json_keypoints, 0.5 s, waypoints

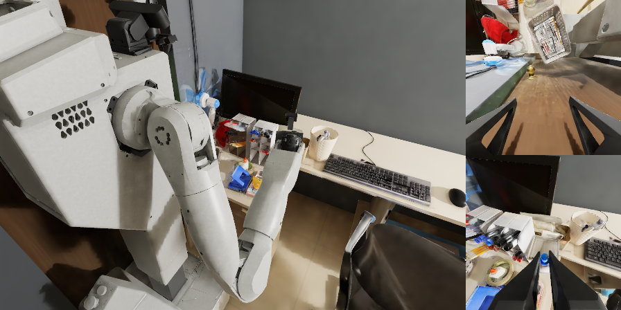R 512 -331 224, 85 30 -43, 33 -94 1, 15. L 393 213 489, -1 -3 -100, -100 1 1, 89. Camera -375 -568 832, 68 38 -62, 49 -87 0
{"right": {"points": [409.6, -366.9, 276.4, 505.8, -314.9, 224.1, 517.3, -347.6, 224.3]}, "left": {"points": [393.7, 216.2, 608.5, 337.9, 213.4, 489.1, 447.3, 212.8, 488.0]}}

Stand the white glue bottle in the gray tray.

{"right": {"points": [472.4, -339.6, 277.8, 570.9, -293.5, 225.8, 577.7, -312.4, 225.9]}}
